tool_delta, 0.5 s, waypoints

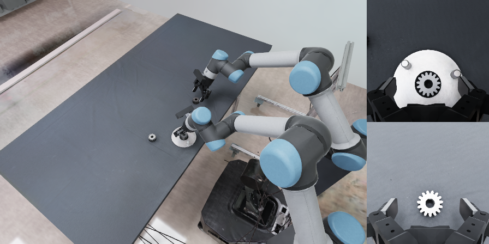R 83 1024 964, -40 90 -18, -41 0 91, 85. L 2 1009 700, -26 90 36, 81 0 59, 85. Camera 1081, 0 80 60, 100 0 0

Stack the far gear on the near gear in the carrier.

R500500500 L569356548500500500499
